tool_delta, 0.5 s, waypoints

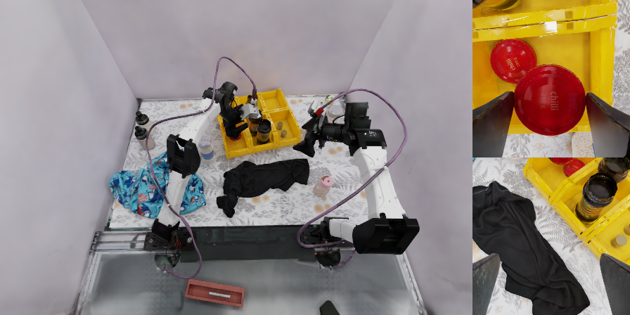R 204 664 479, -80 40 44, 45 -6 89, 90. L -27 831 639, 48 87 10, 15 3 -99, 65. Camera 949, -3 86 51, 100 3 0

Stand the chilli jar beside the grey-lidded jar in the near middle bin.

R489488499503497507501 L500500500501500500459
